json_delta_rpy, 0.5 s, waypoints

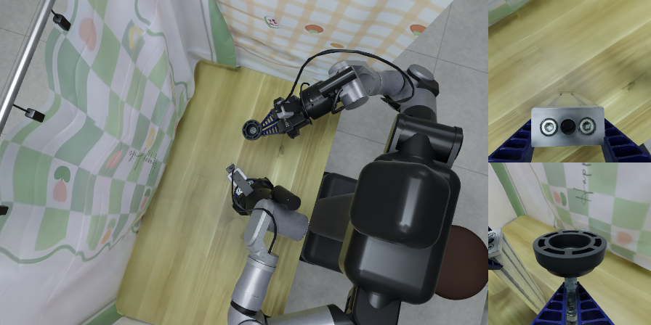R 376 -160 327, 69 61 -39, 63 -77 -10, 11. L 365 8 286, 39 -25 -89, -54 -84 0, 60. Camera 346 81 1423, 4 -13 -99, -95 -30 0

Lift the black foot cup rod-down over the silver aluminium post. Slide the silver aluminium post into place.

{"right": {"position": {"x": -1.8, "y": 5.7, "z": 62.0}, "rotation": {"roll": 5.3, "pitch": -14.9, "yaw": 9.2}, "grip": 0.00}, "left": {"position": {"x": 0.6, "y": -1.9, "z": -6.0}, "rotation": {"roll": -0.2, "pitch": -0.3, "yaw": -0.4}, "grip": 0.19}}
